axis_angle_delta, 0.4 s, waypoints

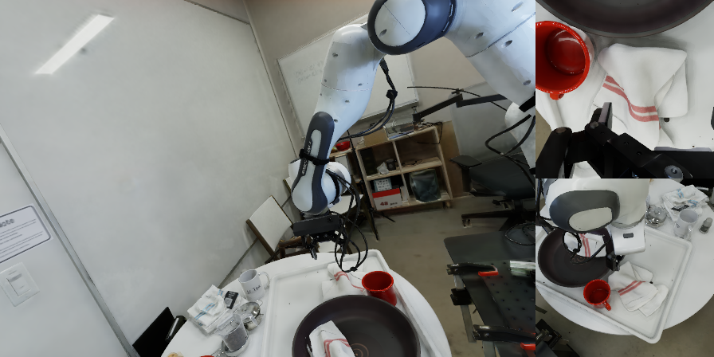R 521 -161 168, 2 1 -100, 100 4 2, 89. Camera 301 570 649, 40 -89 -21, -88 -32 -34

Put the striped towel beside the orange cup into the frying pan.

position: 1.1 -8.8 -2.6; rotation: 0.00 0.14 -0.99 10.8; gripper: 8.9
